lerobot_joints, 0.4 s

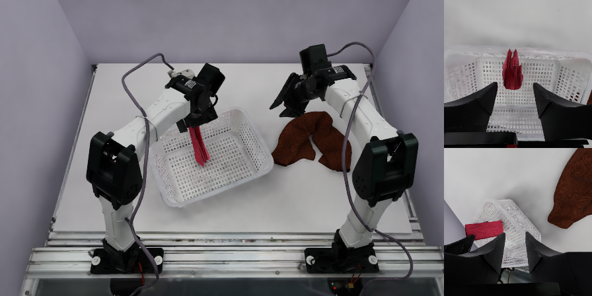R joints 14 105 96 -50 -12 46, 412 -137 188, 42 33 -85, -37 -79 -49, 34. L joints -33 109 100 -62 -25 -55, 374 117 165, 46 20 -86, 43 -90 3, 58. Camera -166 32 953, 50 0 -87, 0 -100 0
{"right_j1.pos": 13.6, "right_j2.pos": 105.0, "right_j3.pos": 95.8, "right_j4.pos": -50.4, "right_j5.pos": -12.4, "right_j6.pos": 46.1, "right_grip.pos": 41, "left_j1.pos": -33.3, "left_j2.pos": 109.0, "left_j3.pos": 99.9, "left_j4.pos": -62.4, "left_j5.pos": -25.0, "left_j6.pos": -54.7, "left_grip.pos": 70}

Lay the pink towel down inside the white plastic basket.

{"right_j1.pos": 5.5, "right_j2.pos": 115.0, "right_j3.pos": 107.3, "right_j4.pos": -63.5, "right_j5.pos": -6.7, "right_j6.pos": 55.9, "right_grip.pos": 42, "left_j1.pos": -32.1, "left_j2.pos": 111.4, "left_j3.pos": 97.2, "left_j4.pos": -59.1, "left_j5.pos": -25.0, "left_j6.pos": -52.9, "left_grip.pos": 21}
